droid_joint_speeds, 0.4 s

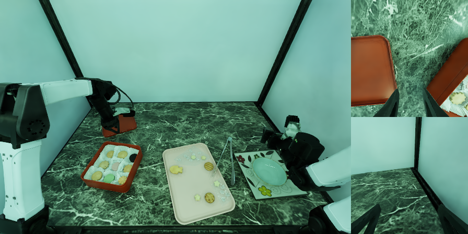R joints 4 89 9 72 15 3, 352 -434 123, 96 -24 -15, -24 -97 -2, 94. L joints -11 123 102 -66 9 58, 417 294 77, 3 -17 -98, -93 -36 4, 41. Camera -87 1 580, 76 1 -65, 0 -100 -1

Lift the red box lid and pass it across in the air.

[0.00, 0.00, 0.00, 0.00, 0.00, 0.00, 0.00, -0.01, 0.03, -0.01, 0.00, 0.00, 0.01, 0.57]
